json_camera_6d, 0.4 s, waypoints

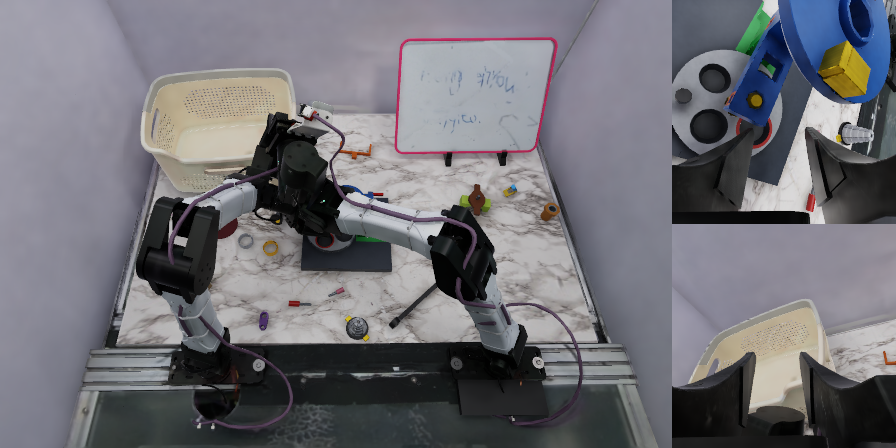R -107 -210 825, -9 -92 39, 88 10 45, 44. L -33 6 968, 86 23 46, 36 36 -86, 52. Camera 940, 1 -49 -87
{"right": {"position": [-0.107, -0.210, 0.825], "rotation": [0.457, -0.390, -0.800, 0.884, 0.104, 0.455], "gripper": 0.044}, "left": {"position": [-0.033, 0.006, 0.968], "rotation": [0.365, -0.904, -0.222, 0.360, 0.357, -0.862], "gripper": 0.052}}

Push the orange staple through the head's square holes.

{"right": {"position": [-0.031, -0.289, 0.927], "rotation": [0.206, -0.520, -0.829, 0.979, 0.104, 0.178], "gripper": 0.043}, "left": {"position": [-0.033, 0.006, 0.968], "rotation": [0.366, -0.903, -0.224, 0.359, 0.359, -0.862], "gripper": 0.052}}
